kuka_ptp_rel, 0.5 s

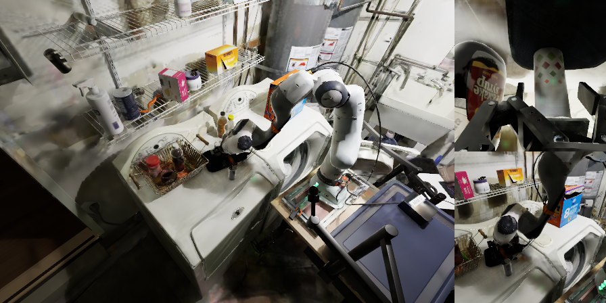R joints 23 19 20 -126 -90 145 123, 505 376 66, 69 -6 -72, 7 100 -1, 65. Camera -208 868 988, 53 -42 -74, -60 -80 2

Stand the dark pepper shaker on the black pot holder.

PTP_REL {A1 -2.01, A2 -14.99, A3 3.04, A4 -11.19, A5 11.91, A6 8.05, A7 -13.09}
GRIP(64.4)
